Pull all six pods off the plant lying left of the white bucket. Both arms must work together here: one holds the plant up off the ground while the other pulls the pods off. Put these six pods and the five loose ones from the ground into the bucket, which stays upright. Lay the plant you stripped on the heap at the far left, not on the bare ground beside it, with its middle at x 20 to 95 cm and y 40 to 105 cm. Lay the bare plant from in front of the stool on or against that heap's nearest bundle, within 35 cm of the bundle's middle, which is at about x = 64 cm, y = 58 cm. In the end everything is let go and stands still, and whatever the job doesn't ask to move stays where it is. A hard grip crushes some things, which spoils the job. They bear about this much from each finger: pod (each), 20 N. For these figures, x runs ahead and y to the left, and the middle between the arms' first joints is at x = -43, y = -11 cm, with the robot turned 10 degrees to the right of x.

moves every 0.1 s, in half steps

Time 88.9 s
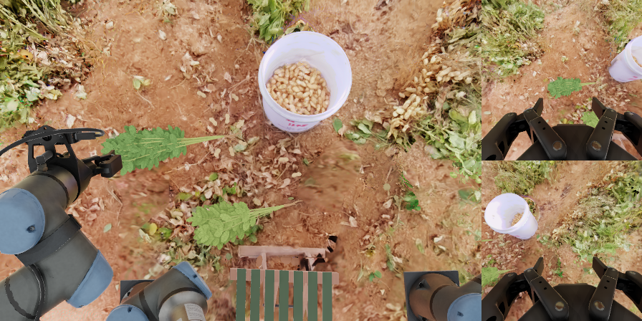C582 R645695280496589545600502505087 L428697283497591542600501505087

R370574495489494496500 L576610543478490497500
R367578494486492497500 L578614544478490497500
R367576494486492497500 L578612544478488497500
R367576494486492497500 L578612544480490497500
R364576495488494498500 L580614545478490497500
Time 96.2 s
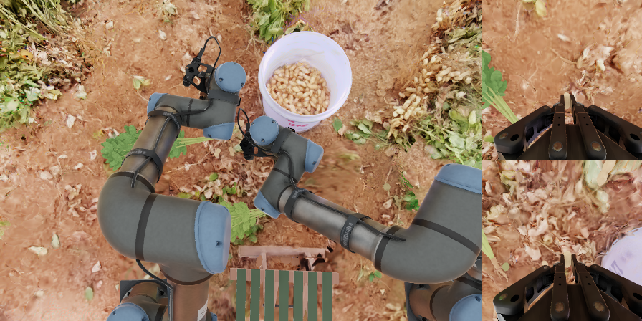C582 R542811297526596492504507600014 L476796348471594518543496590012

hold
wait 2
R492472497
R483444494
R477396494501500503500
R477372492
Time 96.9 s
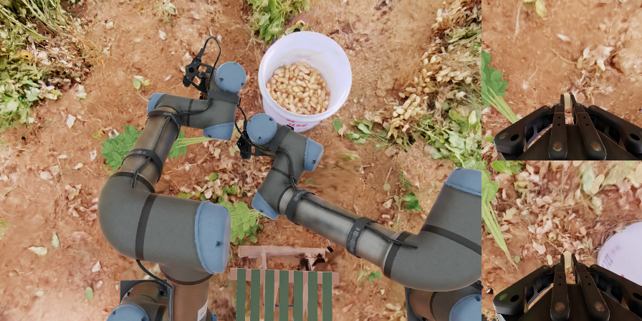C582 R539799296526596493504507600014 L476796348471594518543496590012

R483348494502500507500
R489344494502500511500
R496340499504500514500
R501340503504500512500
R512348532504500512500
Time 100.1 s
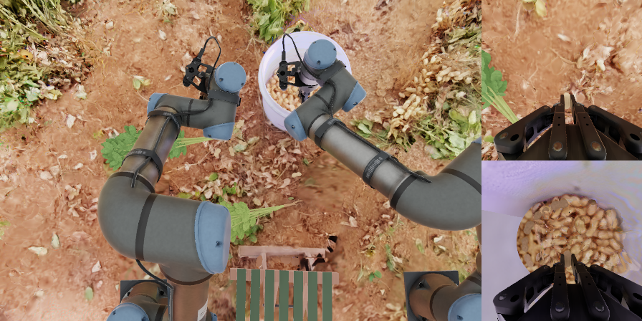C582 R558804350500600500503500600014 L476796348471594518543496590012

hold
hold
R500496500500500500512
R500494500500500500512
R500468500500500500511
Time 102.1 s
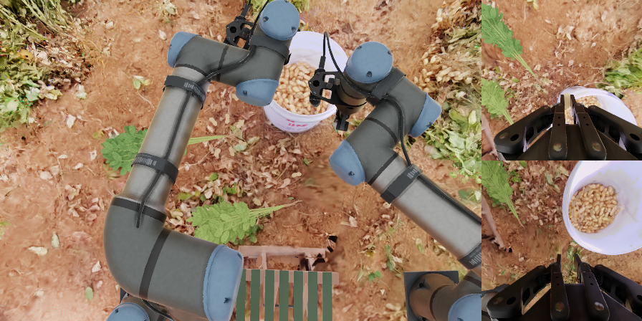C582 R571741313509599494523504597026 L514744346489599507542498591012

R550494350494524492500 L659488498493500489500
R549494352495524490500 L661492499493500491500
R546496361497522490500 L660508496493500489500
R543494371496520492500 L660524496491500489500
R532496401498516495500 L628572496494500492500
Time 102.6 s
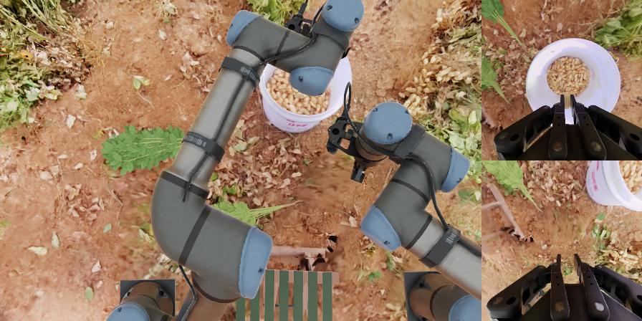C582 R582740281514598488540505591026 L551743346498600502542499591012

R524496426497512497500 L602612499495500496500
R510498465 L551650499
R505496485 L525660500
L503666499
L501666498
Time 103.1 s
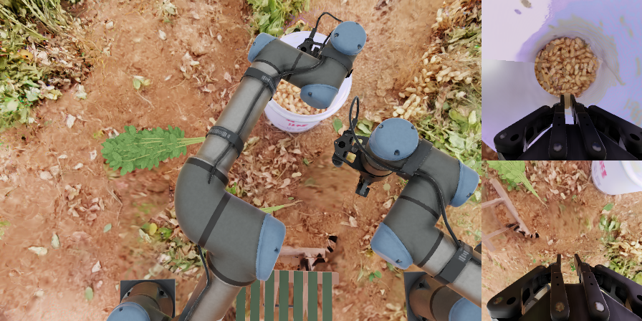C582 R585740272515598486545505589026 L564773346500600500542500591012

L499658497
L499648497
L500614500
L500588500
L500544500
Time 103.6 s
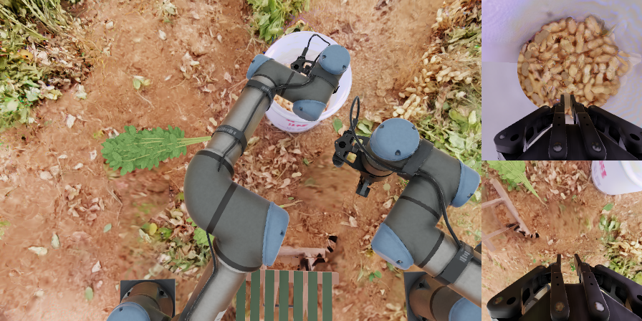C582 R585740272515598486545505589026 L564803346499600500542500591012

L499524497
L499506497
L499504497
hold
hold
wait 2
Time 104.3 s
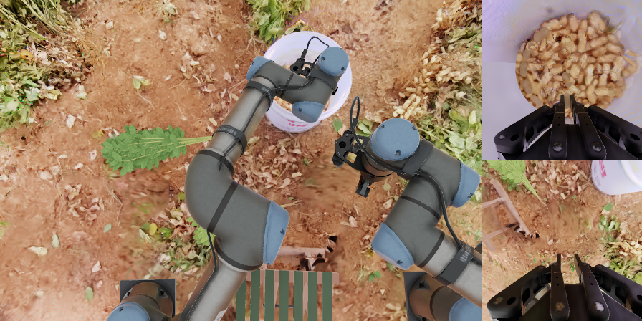C582 R585740272515598486545506589026 L564805345499600500542501591012

L500498500500498500514
L500496500500498500514
L500468500500500500512
L500440500
L501392503
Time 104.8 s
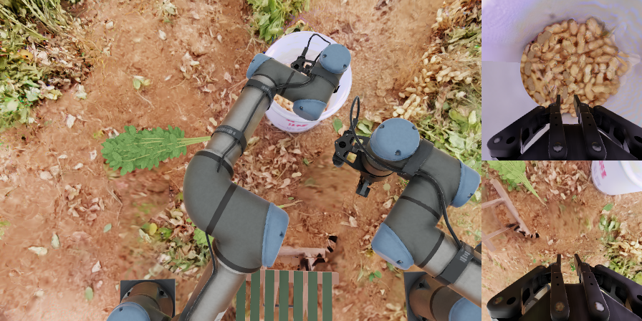C582 R585740272515598486545506589026 L564798345499600499542501591026

L501368503
R483522507498492499500 L499344502
R466544512496484499500 L499340502
R437580523494472498500 L495334502
R423598528493466495500 L490336503
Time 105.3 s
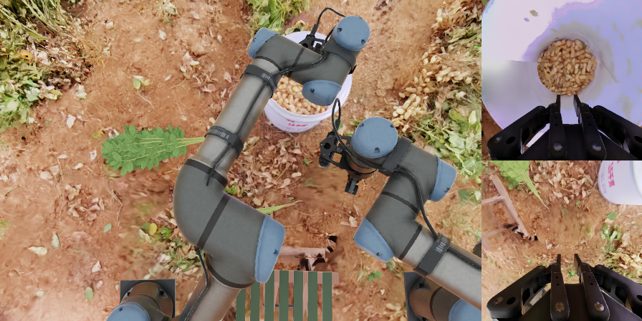C582 R578749274517597486534507594026 L564764345499600499542501591026

R409618532491460495500 L454352503501502498500
R406624533491458495500 L422368505503504499500
R403626534491458497500 L375418506503506497500
R403626536491456495500 L354456505505508498500
R414630529491456495500 L339494508503510497500
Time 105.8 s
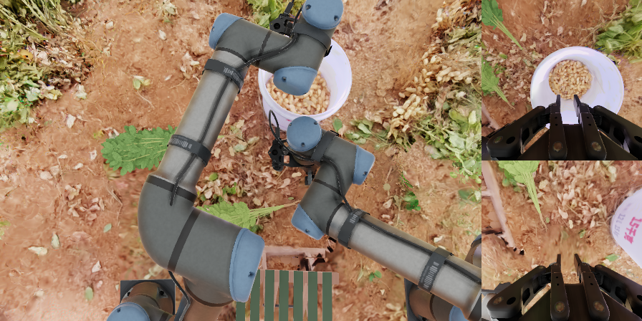C582 R558774282524596486506513599026 L544743346501600501545499589026

R426634525491456495500 L341502508505510498500
R457630513492472497500 L341520506503510497500
R482624504496486499500 L344528505505510498500
R508602494 L365564506505510498500
R516584491 L386596505505510498500
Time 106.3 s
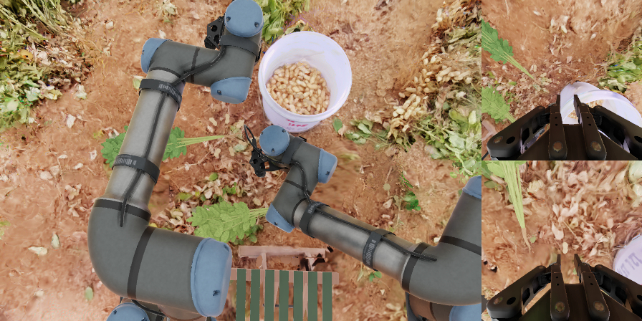C582 R549803285529595487486517598026 L506752348503600504553495585026

R513544492 L434632502503510499500
R508522496 L466646501503508499500
R503504499 L493654502503508499500
R503504499 L497652501503506499500
R503504499 L501638504
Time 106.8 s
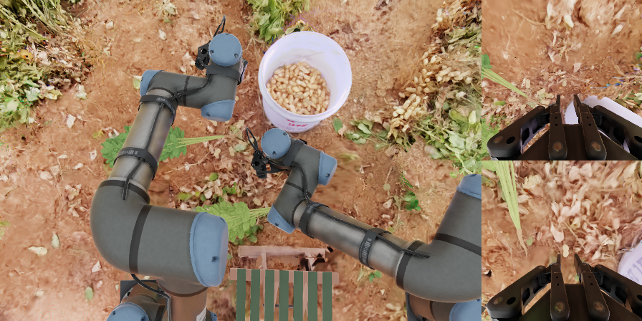C582 R550807284529595487486517598026 L500785348505600507558492581026

R503504499 L503626503
R503504499 L503600503
L503582503
L501544503
L502520501
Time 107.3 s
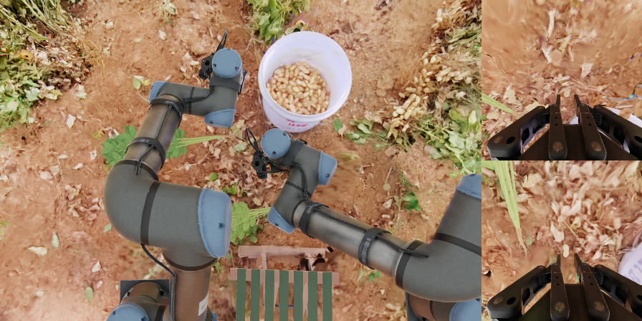C582 R551807284529595487486517597026 L501803349505600507558492581026

hold
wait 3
R508524496501500496500 L503522503497502501500
R515548493503498492500 L505544504492502504500
R518552491503498492500 L505548504492502504500
R513538494 L504536501
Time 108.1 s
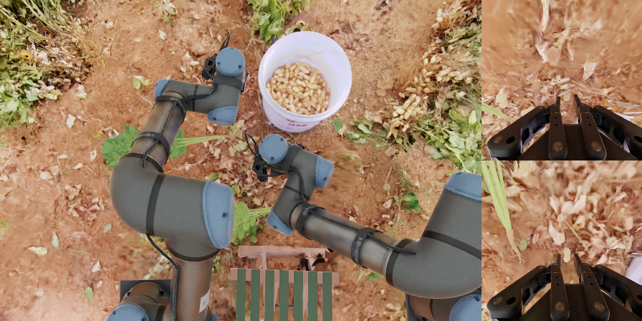C582 R553814283532594489485517598026 L501809350503600503559496581026

R510528497 L502528501
R508526496 L502526501
R505516498 L502516501
R503506499 L500506500
hold
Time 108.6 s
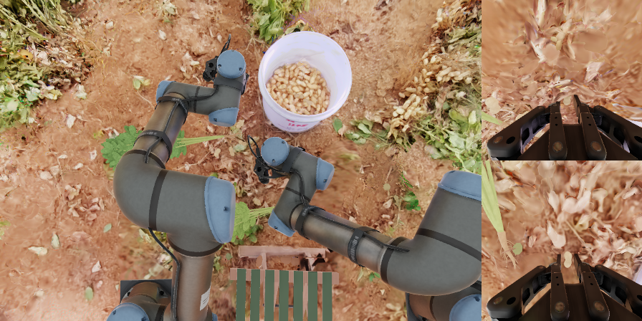C582 R554818282533594489485517598026 L502814350503600503559496581026

hold
hold
R499500502501502498487 L500500500499500502488
R499500502501502498487 L500500500499500502488
R499500502500500500488 L500500500500500500489
hold
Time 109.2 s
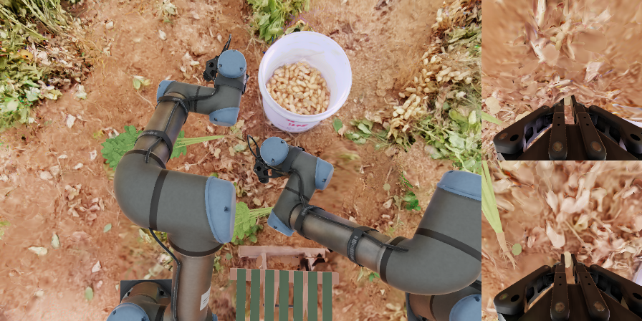C582 R554818282533594489486517598013 L502814350503600503559496581014

R493476502 L498476499
R484450505 L498448499
R476434509 L498432499
R476440509 L498434499
R485462506 L499458502
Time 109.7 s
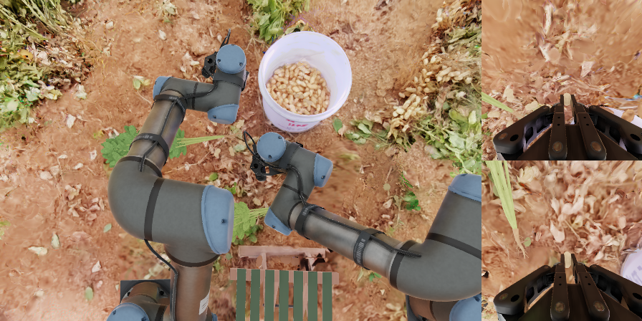C582 R551809284533594489486517598013 L502804349503600503559496581014

R491482501 L499480502
R498496499
R498498499
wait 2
R490474503 L497474501
R483448507 L498450499
R475406512 L498410499
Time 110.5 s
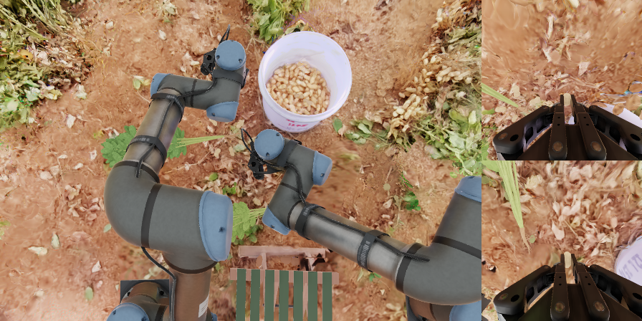C582 R549801284533594489486517598013 L501797349503600503559496581014

R476384515502500505500 L498388499
R483360519503500510500 L497374501
R492354523504500514500 L497380501499500502500
R499350527506500515500 L499404502
R502352530506500515500 L501426503
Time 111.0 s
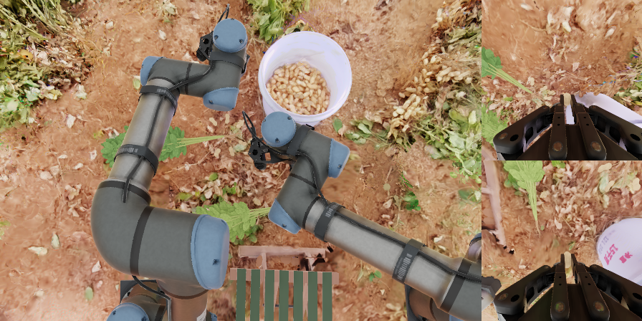C582 R546770289525596491485513598013 L501772349502600502559497581014

R511360548507500515500 L502462501
R517368567505500516500 L502482501
R528394596505500516500
R532414615505500516500
R541450633506500515500
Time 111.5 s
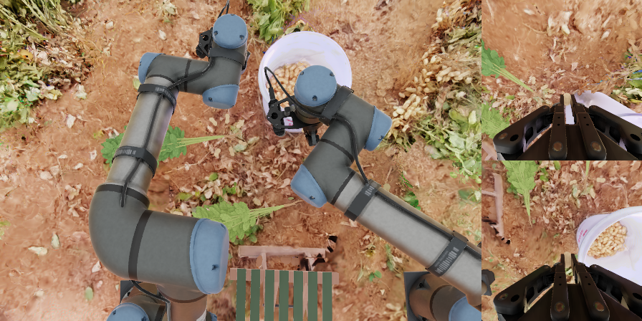C582 R551744308512599496483506598013 L501769349502600502559497581014

R543472640504500512500
R545490645503500510500
R545492645504500512500
R545522638504498512500
R543546633504498514500
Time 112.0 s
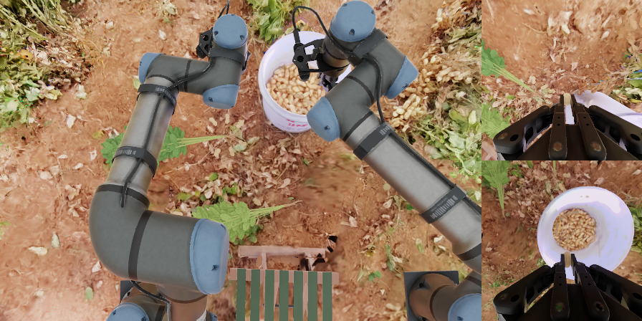C582 R561741338503600499483501599013 L501769349502600502559497581014

R532596598502500507500
R521624567
R510650527
R506654513
R504656501
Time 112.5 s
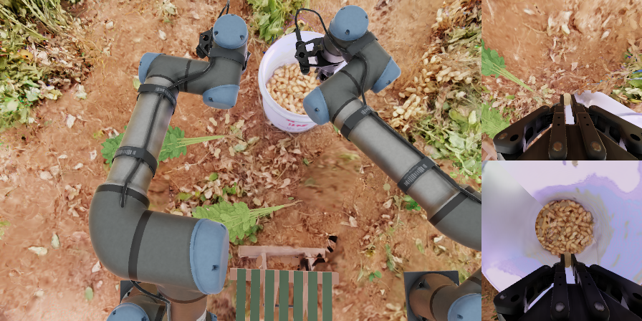C582 R565771352500600501483499599013 L501769349502600502559497581014

R502656501
R504646501
R502634501
R502602501
R504578499
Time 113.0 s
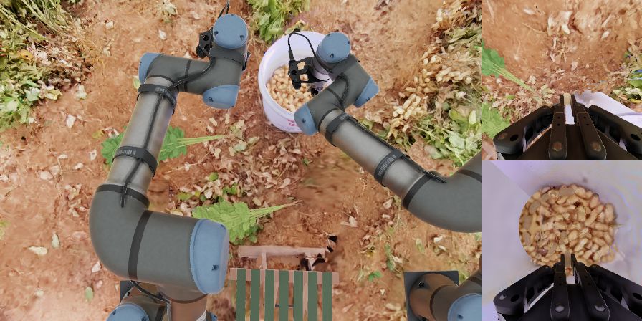C582 R565800352500600500483499599013 L501769349502600502559497581014

R504542499
R504522499
R503506499
R503506499
R503504499
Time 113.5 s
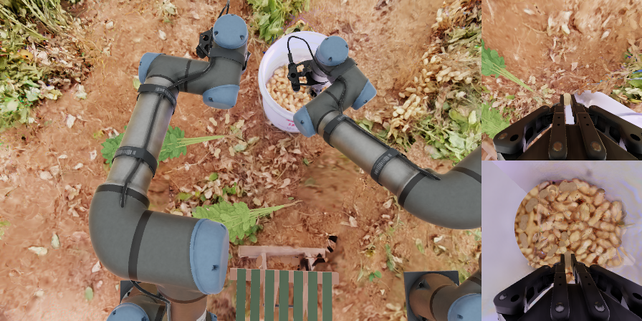C582 R565804352500600500483500599013 L501769349502600502559497581014

hold
hold
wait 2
R500498500500500500513
R500494500500500500513
R500466500500500500512
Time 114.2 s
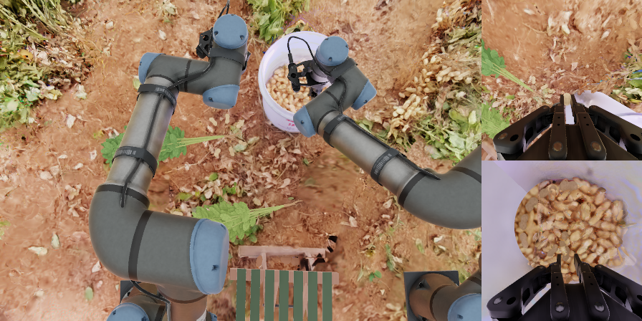C582 R565804352500600500483500599026 L501769349502600502559497581014

R499438502
R497390503
R497364503
R499338502
R499334502
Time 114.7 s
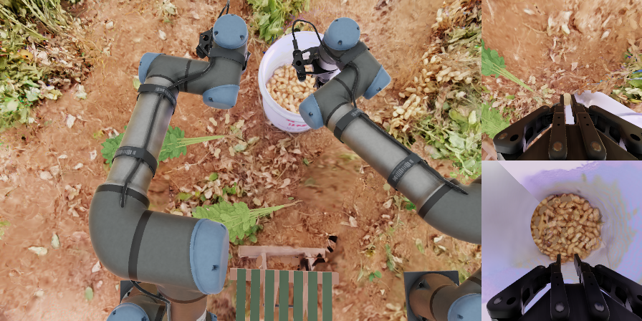C582 R565778352501600500483500599026 L501769349502600502559497581014

R499330497
R500332494
R505346472502510501500
R507364454502518501500
R511400443502546501500
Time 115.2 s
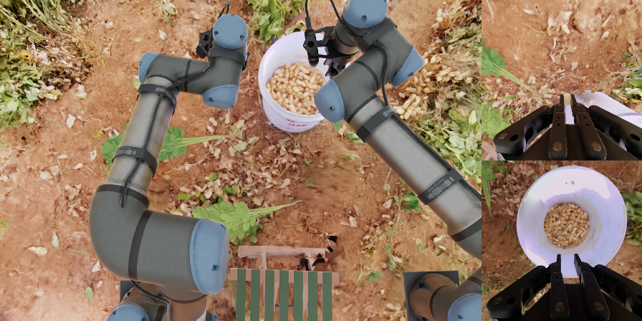C582 R567746348501600500488500599026 L501769349502600502559497581014

R511428444499566502500
R512450441499580502500
R511452436499580502500
R515458427500580500500 L502472501
R518462424500580500500 L504442501
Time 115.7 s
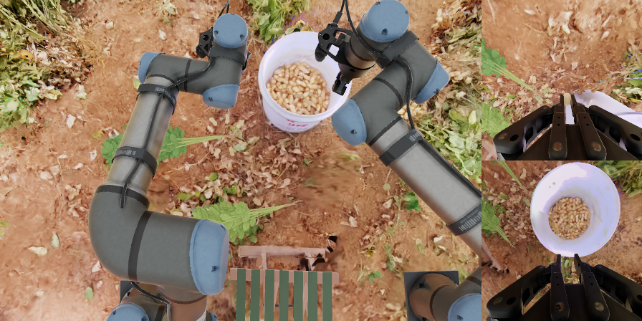C582 R570733332500600500551500586026 L501766349502600502559497581014

R518466417500580500500 L528400499497500501500
R518466417502580501500 L548382495
R518464417502580501500 L594392490497500503500
R517464419502580501500 L622416489
R517466419500580500500 L651452486
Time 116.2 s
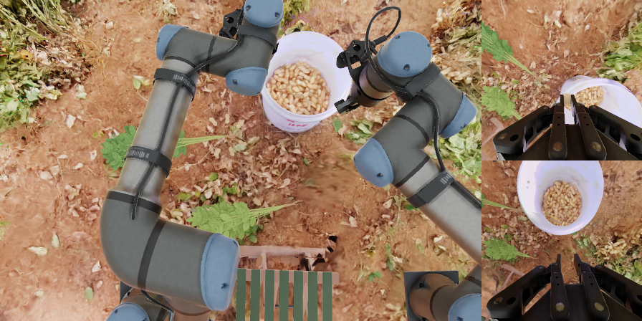C582 R574727315500600500590500544026 L516745347501600500559499581014

R518468417500580500500 L653474485
R520466418500580500500 L658504483
R520466418502580501500 L656518482497500501500
R518468424502574501500 L630570486
R516472429499568502500 L603608491
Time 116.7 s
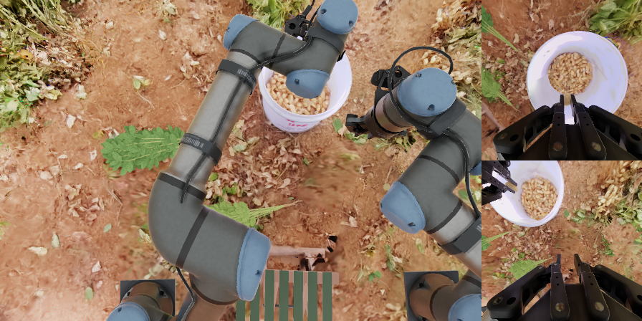C582 R579720297501600500598500482026 L551745344500600499559500581014

R510478446499552502500 L554648496
R507484460499538502500 L524658498
R503490480500518500500 L501666498
R503494491500506500500 L500666500
L501656498
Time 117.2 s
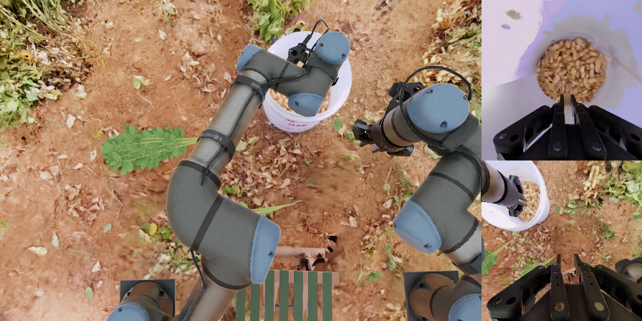C582 R581718289500600499590500456026 L558784343500600500559500581014

L501648498
L501614498
L498588499
L500544500
L498522499
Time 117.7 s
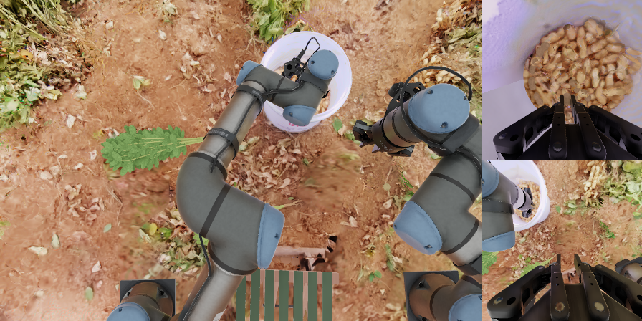C582 R581717289500600500590500456026 L558804343500600499559500581014

L500504500
L500504500
L500504500
L500504500
hold
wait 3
